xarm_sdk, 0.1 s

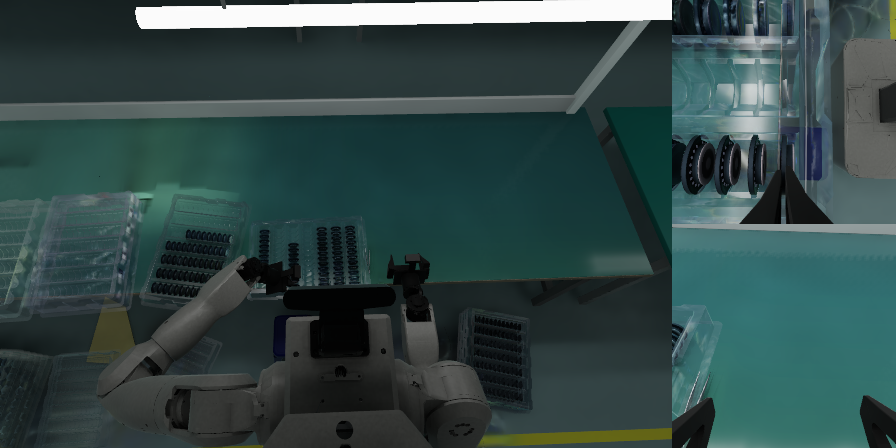R 455 -247 129, 93 1 -37, 2 -100 3, 89. L 395 149 48, 2 -53 -85, -100 -4 0, 3. Camera -17 19 1361, 44 -2 -90, -2 -100 2
right.set_servo_cartesian([455.0, -246.8, 128.9, 175.8, -68.4, 4.9])
right.set_gripper_position(843)
left.set_servo_cartesian([394.9, 148.5, 48.2, 180.0, -32.2, -87.8])
left.set_gripper_position(25)

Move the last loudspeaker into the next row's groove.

right.set_servo_cartesian([454.0, -246.8, 126.7, 175.9, -68.4, 4.9])
left.set_servo_cartesian([395.0, 148.4, 48.1, 179.8, -32.2, -87.6])
left.set_gripper_position(0)
